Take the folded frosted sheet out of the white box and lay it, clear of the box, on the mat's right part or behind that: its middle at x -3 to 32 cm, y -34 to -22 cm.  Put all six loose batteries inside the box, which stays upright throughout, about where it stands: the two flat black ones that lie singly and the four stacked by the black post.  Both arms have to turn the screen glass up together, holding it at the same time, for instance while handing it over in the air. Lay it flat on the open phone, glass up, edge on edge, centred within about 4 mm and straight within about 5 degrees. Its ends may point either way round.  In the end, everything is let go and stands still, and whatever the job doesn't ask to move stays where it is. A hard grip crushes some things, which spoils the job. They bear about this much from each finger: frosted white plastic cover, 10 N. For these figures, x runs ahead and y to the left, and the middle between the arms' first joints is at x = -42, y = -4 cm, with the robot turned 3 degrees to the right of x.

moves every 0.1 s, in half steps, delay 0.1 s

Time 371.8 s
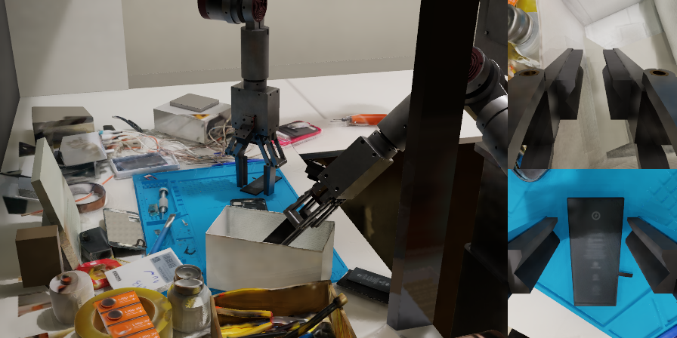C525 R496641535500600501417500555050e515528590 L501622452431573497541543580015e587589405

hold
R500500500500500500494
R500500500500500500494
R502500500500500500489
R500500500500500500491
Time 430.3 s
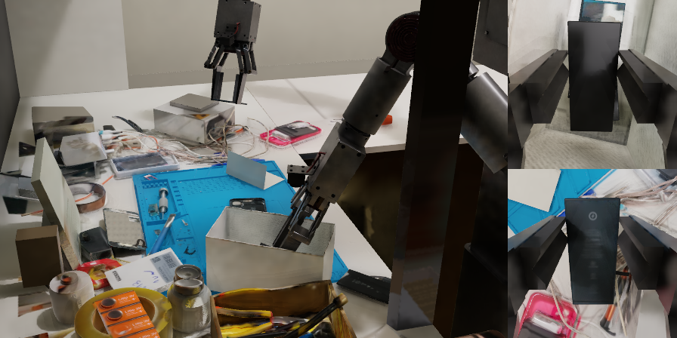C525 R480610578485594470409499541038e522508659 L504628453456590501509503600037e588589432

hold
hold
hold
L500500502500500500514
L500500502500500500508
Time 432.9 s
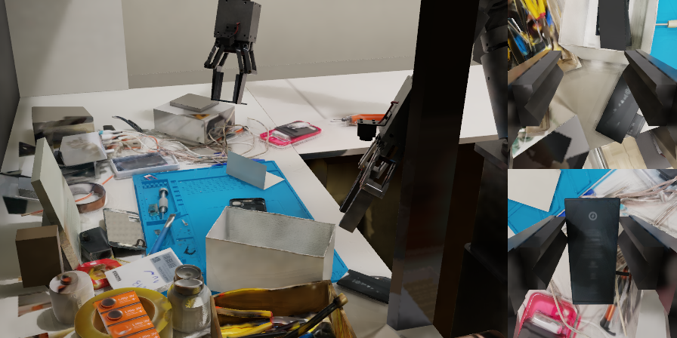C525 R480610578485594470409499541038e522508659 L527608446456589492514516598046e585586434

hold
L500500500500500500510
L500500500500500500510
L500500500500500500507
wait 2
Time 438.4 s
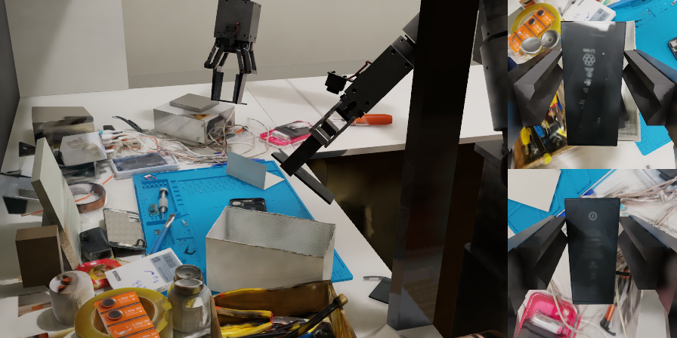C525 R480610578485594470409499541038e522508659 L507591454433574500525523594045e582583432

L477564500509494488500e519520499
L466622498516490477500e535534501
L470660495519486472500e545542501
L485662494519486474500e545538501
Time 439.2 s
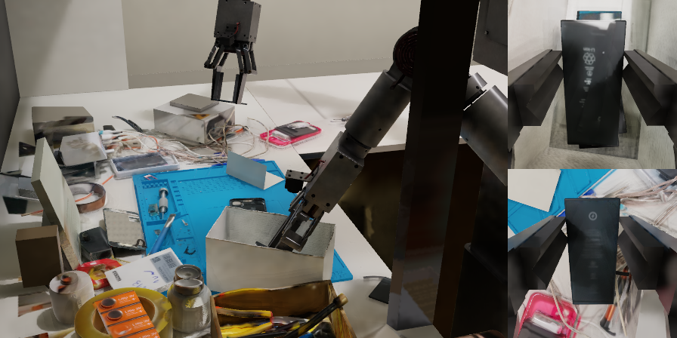C525 R480610578485594470409499541038e522508659 L501628453450586505517504598045e592592432

hold
hold
L500500500500500500514
L500500500500500500505
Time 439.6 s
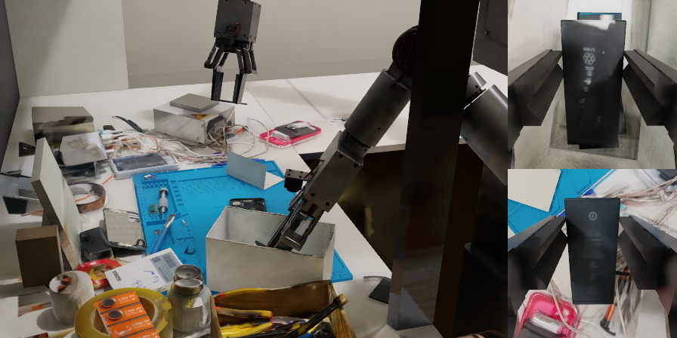C525 R480610578485594470409499541038e522508659 L501628453450586505517504598047e592592432

hold
hold
hold
hold
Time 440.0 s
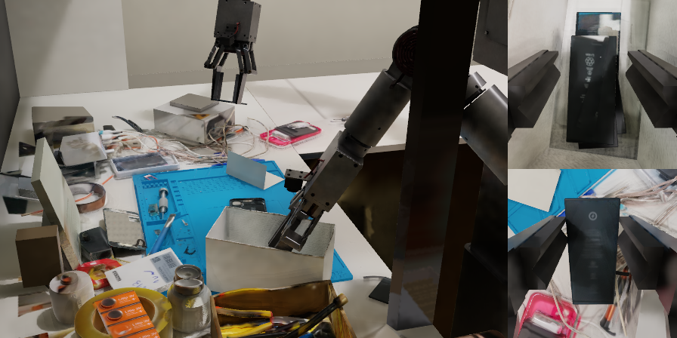C525 R480610578485594470409499541038e522508659 L501628453450586505517504598051e591592432

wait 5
L500494500501500502500e501502496
L500478502503496505500e496500491
L503458505502494507500e487494484
L507442506501492511500e483490479
L512434509503490513500e480488472
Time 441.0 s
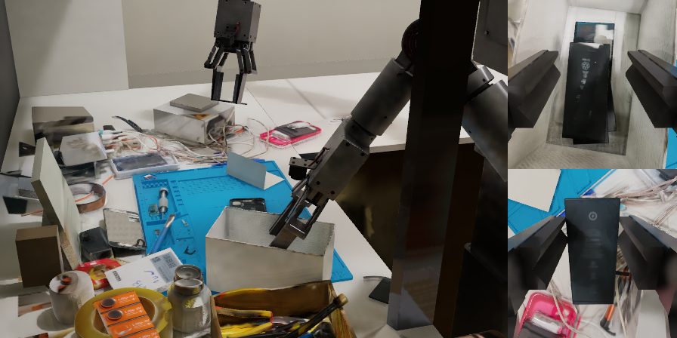C525 R480610578485594470409499541038e522508659 L502622454446584506514502599050e590591430

L524434512503490513500e477486469
L534440511501492511500e475484467
L543450509500494510500e474482465
L550462506498494510500e476482465
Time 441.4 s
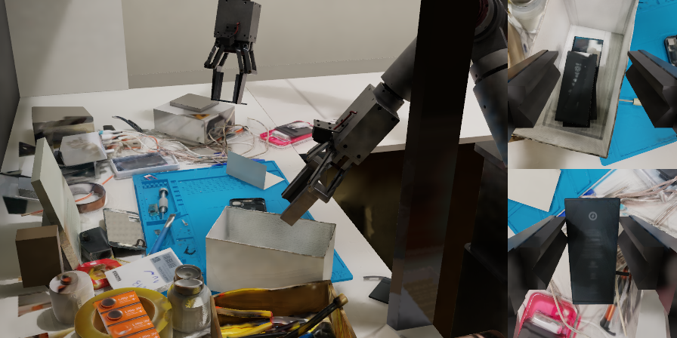C525 R480610578485594470409499541038e522508659 L509607458438579503505499600050e585588423

L555478502496494507500e480482466
L555488495494496507500e483484469
L549496487495498505500e486486472
L543502486495498503500e489488477
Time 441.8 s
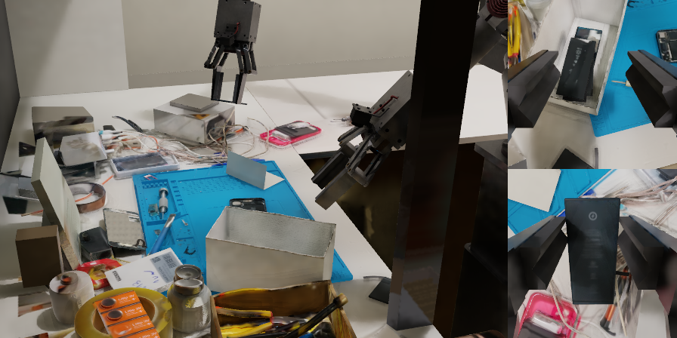C525 R480610578485594470409499541038e522508659 L519604458435576500501501600050e582585418

L533504485495498503500e492490483
L519504490e494494490
L507502496e497498497
hold
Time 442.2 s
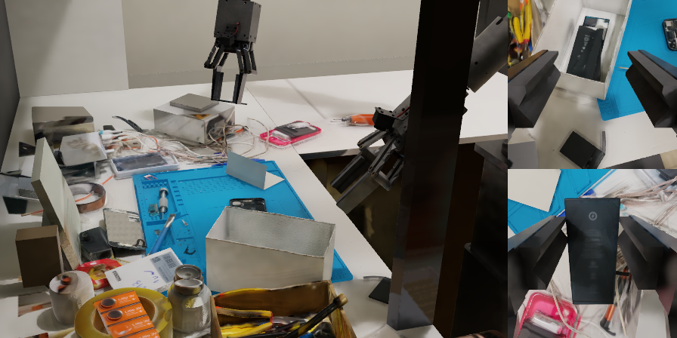C525 R480610578485594470409499541038e522508659 L525605456434575497499503600050e580583414

hold
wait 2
L500502500500498498500e498498501
L501510502501496496500e495496503
L505520505503492495500e493494502
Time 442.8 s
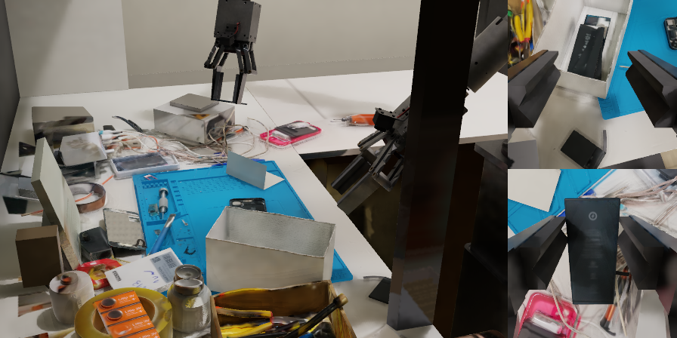C525 R480610578485594470409499541038e522508659 L525605455434575497498503600050e580583414

L508530508506486491500e491490502
L510538509507482487500e489488503
L513544507508478485500e486486505
L517548504508474485500e486484505
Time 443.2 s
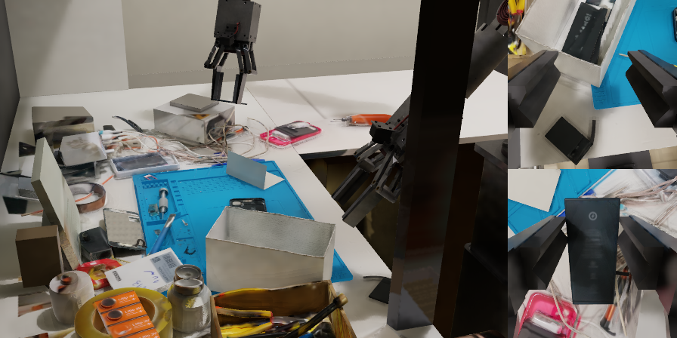C525 R480610578485594470409499541038e522508659 L527613457442581493484497599050e578581415

L521552499506470485500e484482504
L522554493506466485500e484480504
L524552487506462485500e485480502
L527550482504460484500e484480504
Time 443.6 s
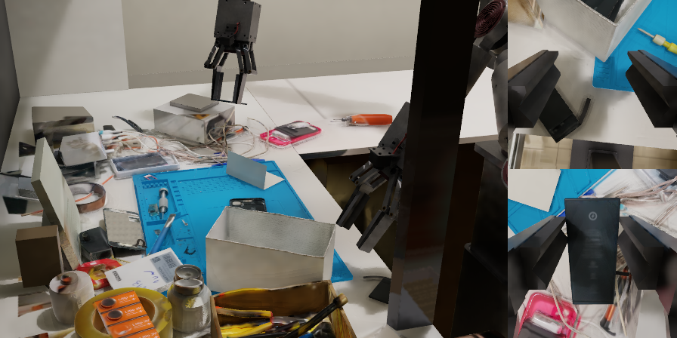C525 R480610578485594470409499541038e522508659 L532625456454587484458495591050e575577416

L528548480503458486500e486480505
L528544478503458488500e487482503
L527538476500458490500e487482503
L525530475500460492500e489482503
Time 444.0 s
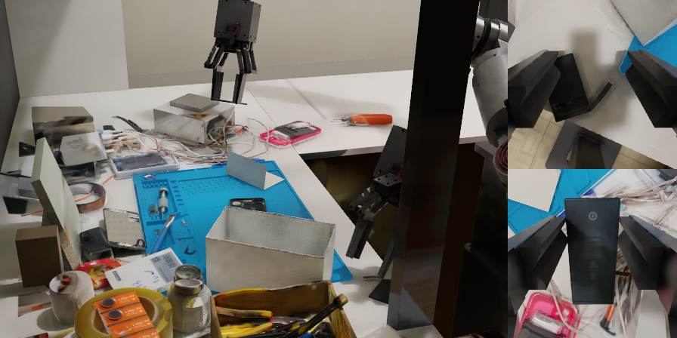C525 R480610578485594470409499541038e522508659 L538633452467591475434497575050e573574416

L524524479500466494500e491486502
L519518482499472496500e493488502
L514512487499480498500e495490503
L508506492499488498500e496494501
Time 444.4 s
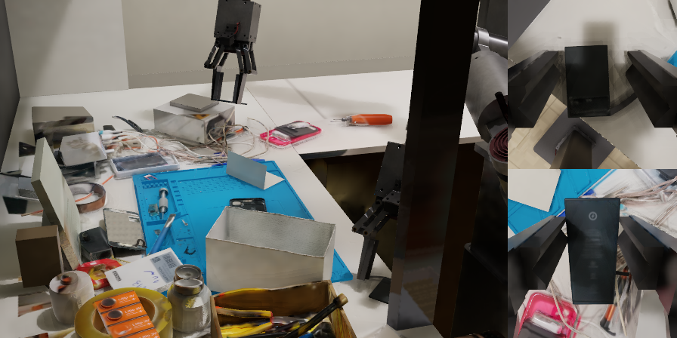C525 R480610578485594470409499541038e522508659 L542638449477592468418499558050e571572416

L503502497e498498501
hold
hold
hold
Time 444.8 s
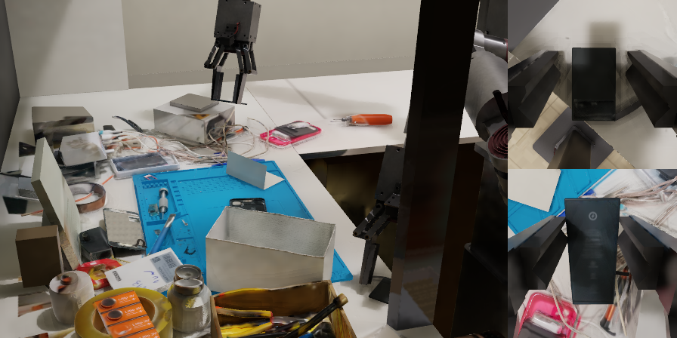C525 R480610578485594470409499541038e522508659 L543639448479592467416501554050e571571417

hold
L502502500
L501502502
L501504504500500500493
L501504504500502500493
L501502502500502500495
hold
L500502500
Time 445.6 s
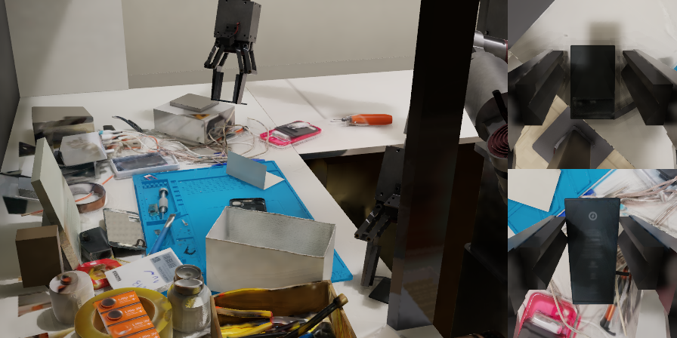C525 R480610578485594470409499541038e522508659 L543639448479592467416500555044e571571417

hold
L500504500
hold
hold
L500502500
L500504500
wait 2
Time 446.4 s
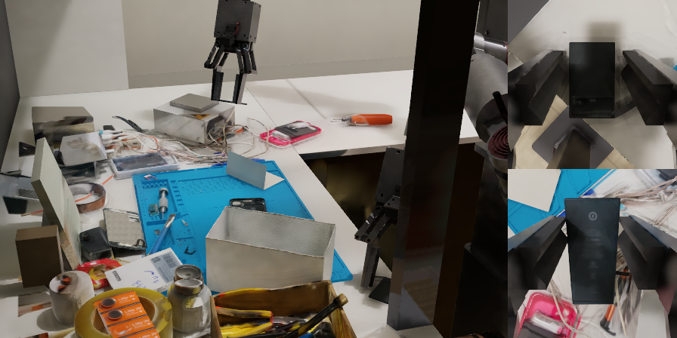C525 R480610578485594470409499541038e522508659 L543640448479592467416500555044e571571417

L500502500
L500504500
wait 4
L500498500
L502496500
hold
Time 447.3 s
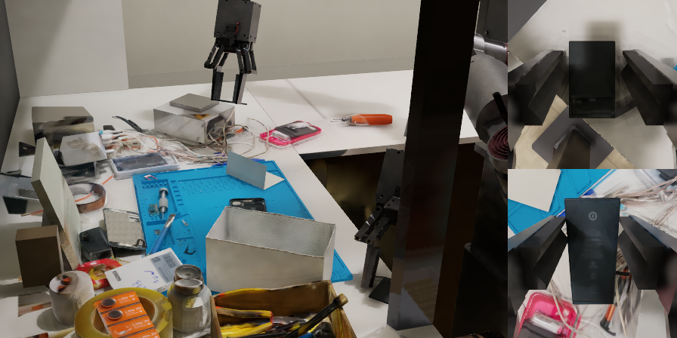C525 R480610578485594470409499541038e522508659 L543640448479592467416500555044e571571417

hold
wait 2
L500500500500500500494
L500500500500500500494
L500500500500500500489
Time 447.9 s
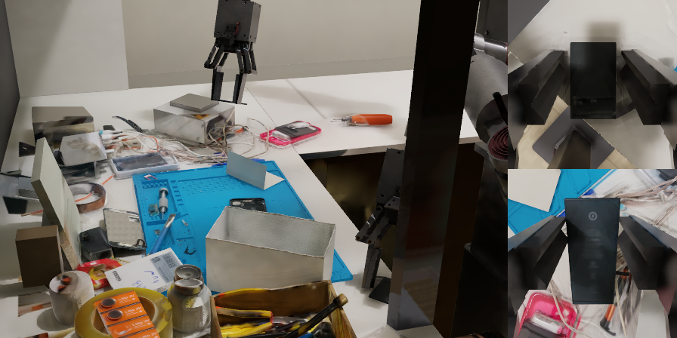C525 R480610578485594470409499541038e522508659 L543640448478592467417500555039e571571417

L500500500500500500489
L500500500500500500492
L500500500500500500494
L500500500500500500494
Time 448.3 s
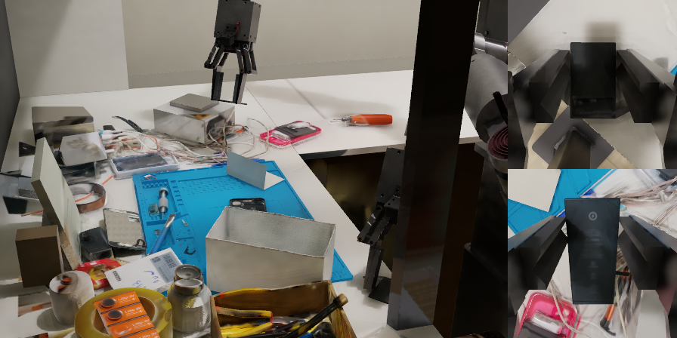C525 R480610578485594470409499541038e522508659 L543640448478592467417500555035e572572418

L500500500500500500494
L500500500500500500504
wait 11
L493490504499498504500e502502507
L476466513500492516500e508510527
L466440522501486529500e515518545
L469422525501478535500e522522561
L480418522504474534500e527520565
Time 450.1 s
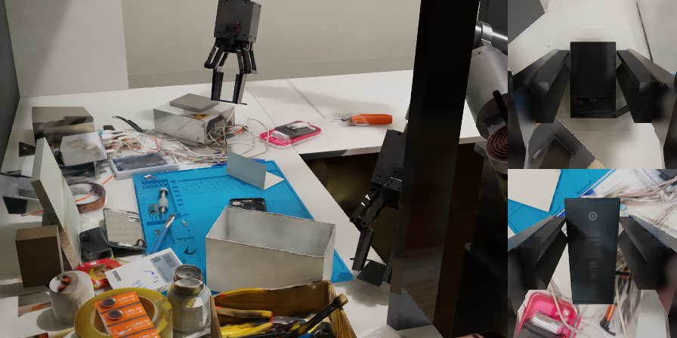C525 R480610578485594470409499541038e522508659 L538631450468588464413488548035e573574423

L495430513505476528500e525516556
L504456507506482518500e518510535
L505484505503492505500e508504517
hold
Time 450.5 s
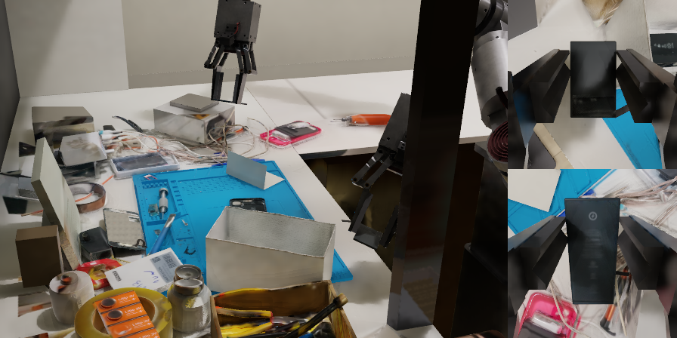C525 R480610578485594470409499541038e522508659 L536619452459582461410471534035e577576432

hold
hold
hold
L484490496499498504500e498496501
L449462489499492512500e491486510
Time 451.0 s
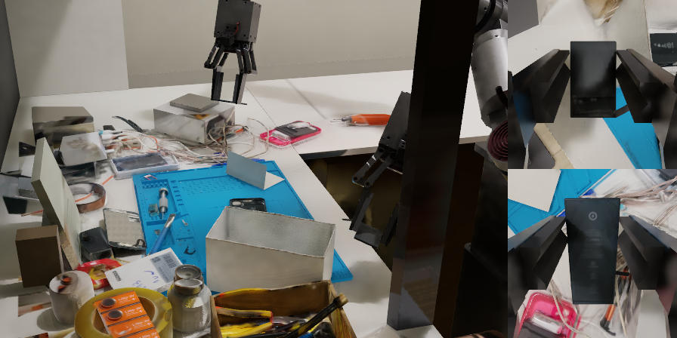C525 R480610578485594470409499541038e522508659 L536618452459582460410471533035e577575434

L419432480498486518500e487476519
L411416469495484521500e485468525
L424418466493484519500e486468523
L452444476495488511500e490478516
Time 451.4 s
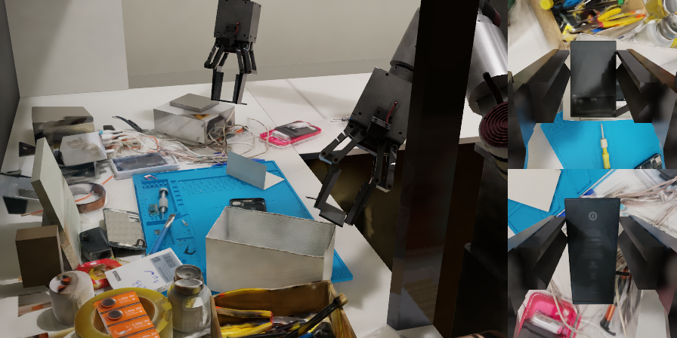C525 R480610578485594470409499541038e522508659 L519603446453575453412461525035e575572437

L482476491499496506500e496490507
L496494499
hold
hold
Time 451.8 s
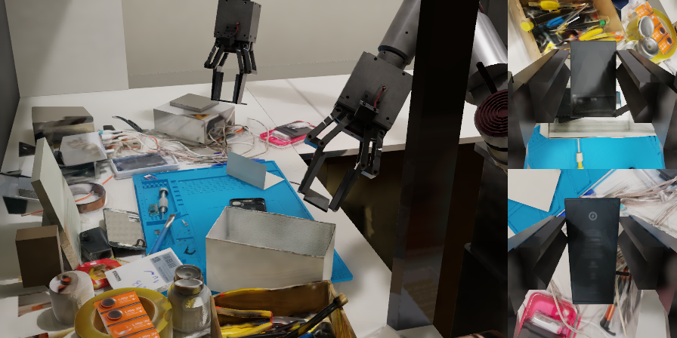C525 R480610578485594470409499541038e522508659 L517600445452573452412458524035e574570438

hold
L495508503501502496500e500500500
L482530508500508490500e502504499
L466556514503516480500e503508497
L456580518506522475500e505512495
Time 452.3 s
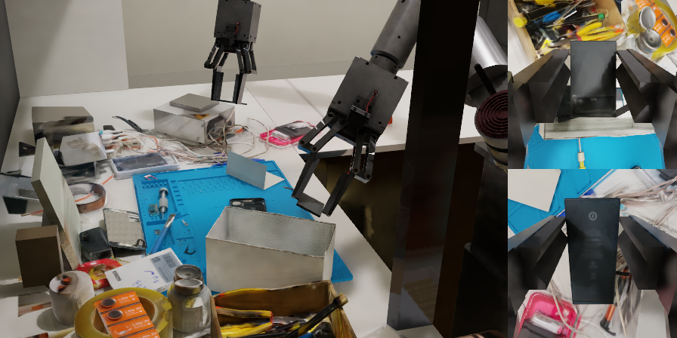C525 R480610578485594470409499541038e522508659 L512606447455577455411465530035e575571438

L454594519509524473500e506516493
L457600516511524474500e508516494
L464592514510522478500e508514494
L475576510508518484500e505512495
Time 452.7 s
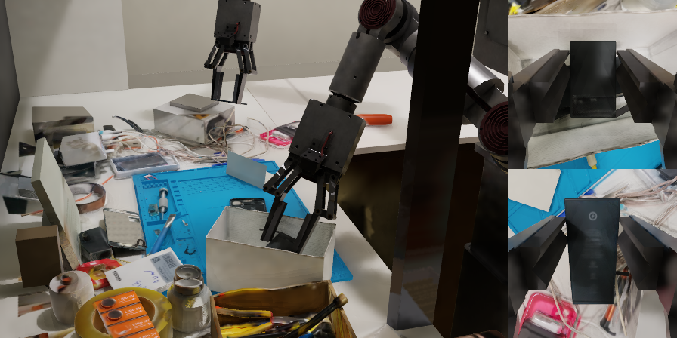C525 R480610578485594470409499541038e522508659 L504623450462586466413478543035e575573437

L486550505504512491500e505510495
L496520501e503506497
L500504500
hold
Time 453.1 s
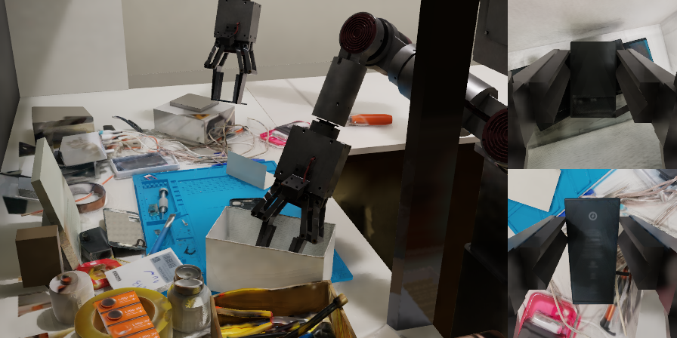C525 R480610578485594470409499541038e522508659 L501631451465589471415482549035e576574436

hold
hold
L500500500500500500514
L500500500500500500506
hold
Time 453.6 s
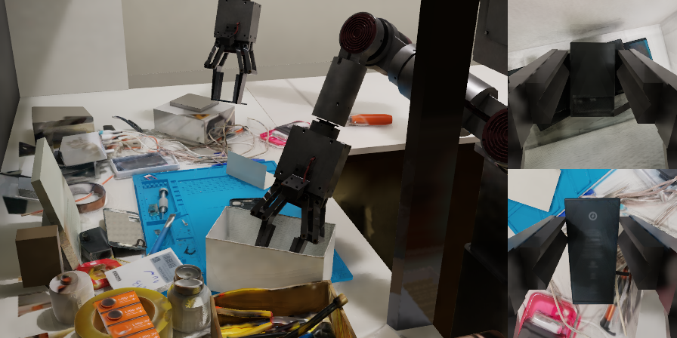C525 R480610578485594470409499541038e522508659 L501631451465589471415482549044e576574436

hold
hold
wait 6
L494494500500504502500e501502496
L476478504496516509500e499502489
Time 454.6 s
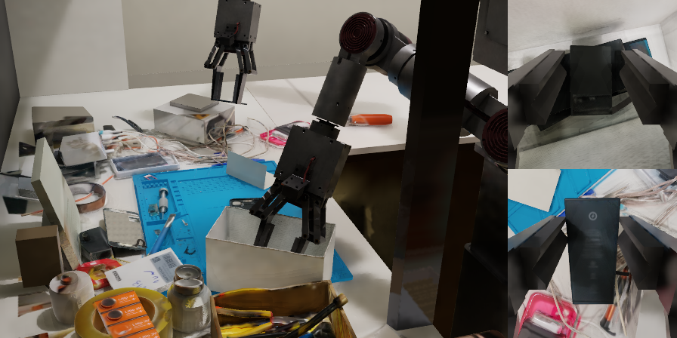C525 R480610578485594470409499541038e522508659 L501631451464589472416482551042e576574435

L458458512487532517500e499504481
L447442522480546522500e498506475
L448428536473558526500e498508468
L458424553466568529500e500510461
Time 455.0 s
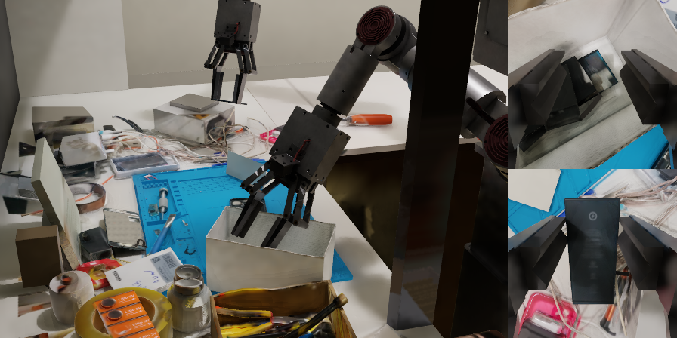C525 R480610578485594470409499541038e522508659 L491619457443578476441480578042e576576431

L480432573460576529500e501512457
L506448590456580526500e503512455
L534470601453582523500e505512456
L561490604454580519500e507512456
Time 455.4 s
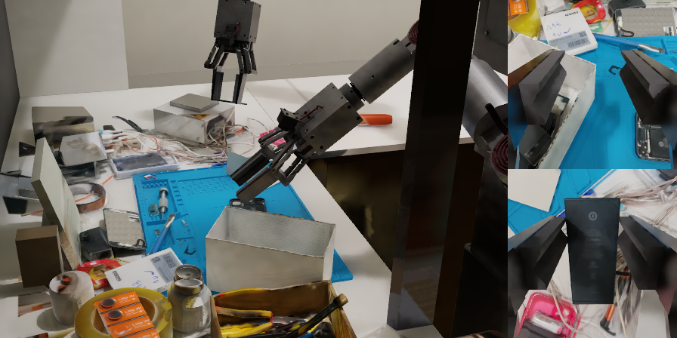C525 R480610578485594470409499541038e522508659 L491607476420560496499504600042e576578423

L583510597457574516500e508512461
L593524583462566511500e507512465
L591530566467556508500e508510469
L575528546478542505500e506508477
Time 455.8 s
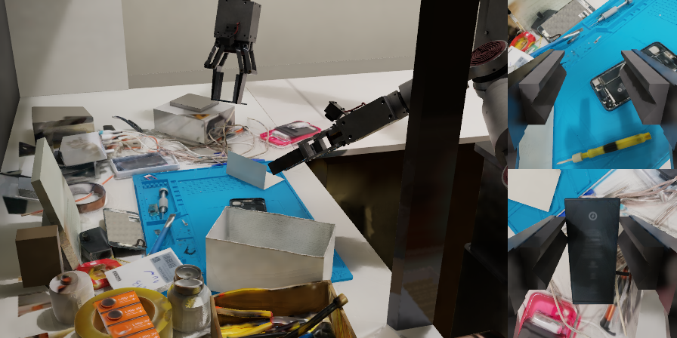C525 R480610578485594470409499541038e522508659 L507609493418555518540531586042e577580416

L547518526487526503500e504504484
L516508508496508501500e501502494
hold
hold
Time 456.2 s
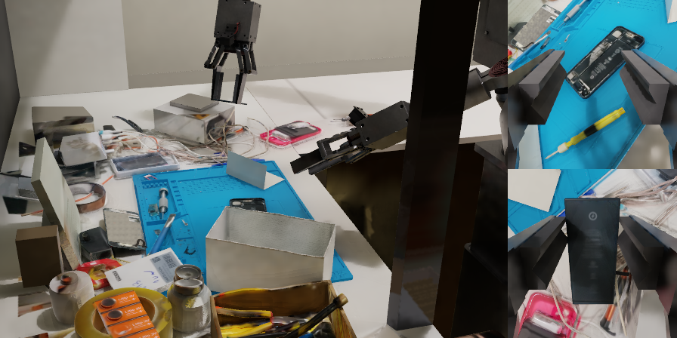C525 R480610578485594470409499541038e522508659 L515612498421555526552539576042e578581414

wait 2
L502502500500502500500e501502496
L503506503500506500500e509510488
L506508508500512500500e520520476
L508510510502518500500e532528465
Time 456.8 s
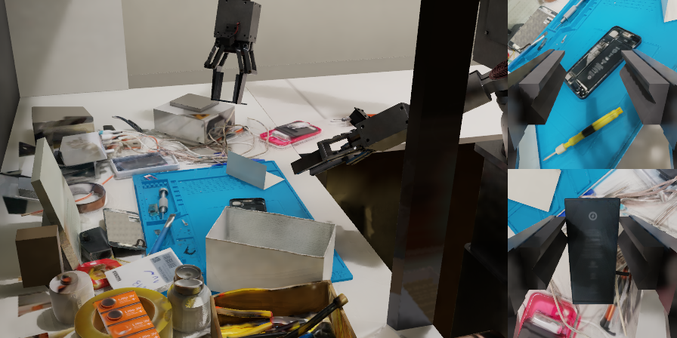C525 R480610578485594470409499541038e522508659 L515613499422555529555539574042e580582412

L511510507504522501500e543536453
L510508500503524505500e553540443
L510502492501524511500e565540440
L511494482499526518500e574538434
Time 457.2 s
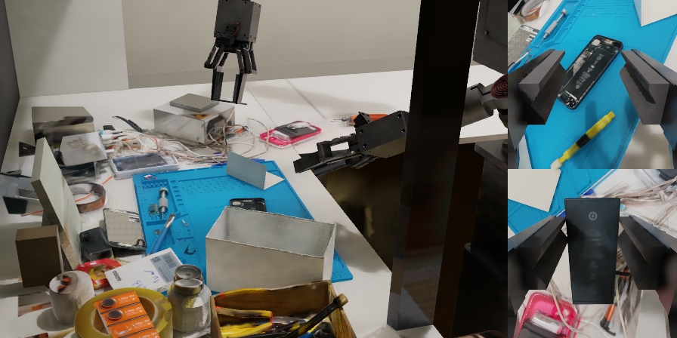C525 R480610578485594470409499541038e522508659 L517613501426551545566542562042e591590401

L511488472498526524500e586532429
L513482458495524528500e592526428
L517476449490524532500e596516429
L524472444484522537500e598506430
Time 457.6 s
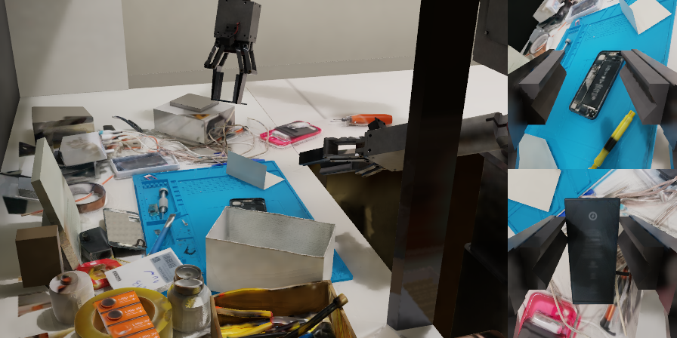C525 R480610578485594470409499541038e522508659 L519608496427538557567557548042e606595389

L531468442482522541500e597496434
L537468443479522542500e596488438
L542470447477520542500e589480442
L549472454476518539500e579474448
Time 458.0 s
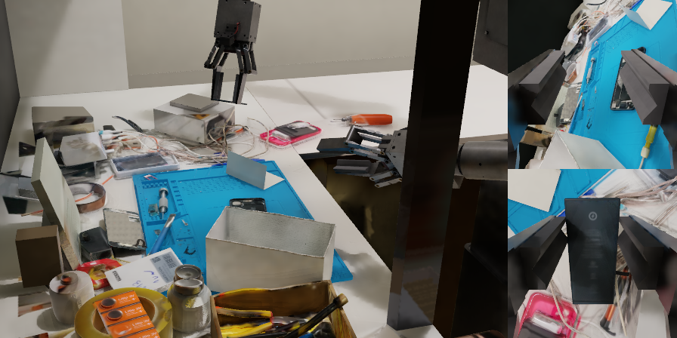C525 R480610578485594470409499541038e522508659 L526600485428524565551582527042e625594376

L550474463476518537500e569470455
L549478471478516532500e559470461
L543484478481514526500e547474470
L534488486487512519500e534478478
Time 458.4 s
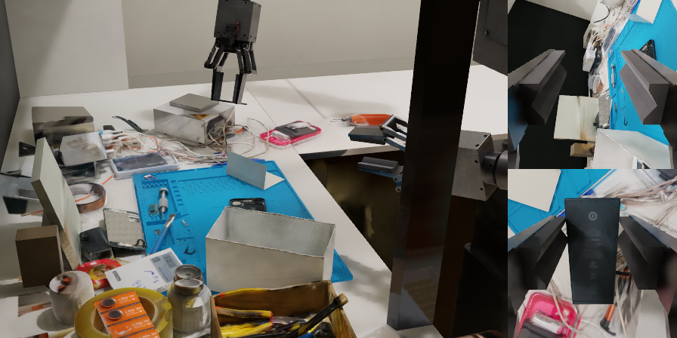C525 R480610578485594470409499541038e522508659 L535594479431516571530595507042e637589367

L520494493491506510500e520486486
L509498496e507494496
hold
hold
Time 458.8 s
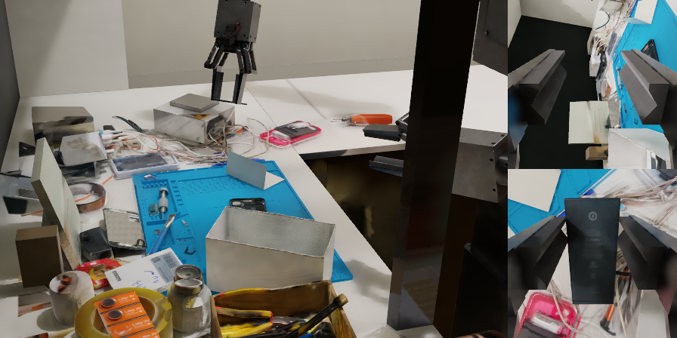C525 R480610578485594470409499541038e521508659 L539593477433515572523597501042e641586365

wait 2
R491498494e496500493
R474492473500498506500e487498476
R453482443500496515500e476498455
R437474406499492520500e466500430
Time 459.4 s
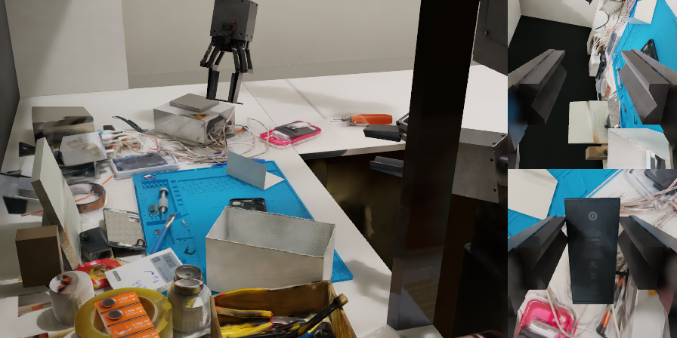C525 R476608574483594469409496541038e520508655 L539593477433515572523597501042e642586365

R434468370497490522500e459504407
R442462335492488523500e460510387
R460462304488486522500e466518372
R485464282485486519500e474528357
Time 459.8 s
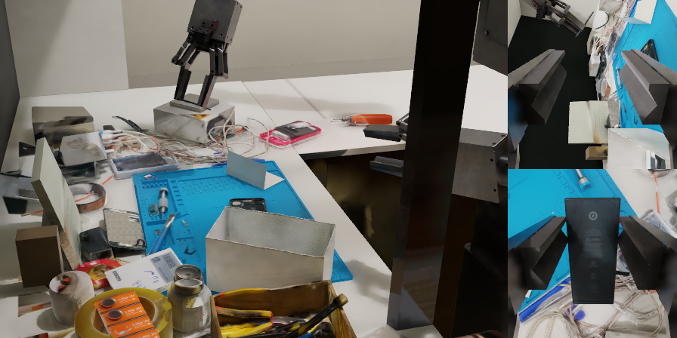C525 R461599540468587462408482535038e512511632 L539593477433515572523597501042e642586365

R515468269482488514500e488538351
R546476266480490507500e503544348
R576486272477490500500e519550352
R599494288478492497500e533552362
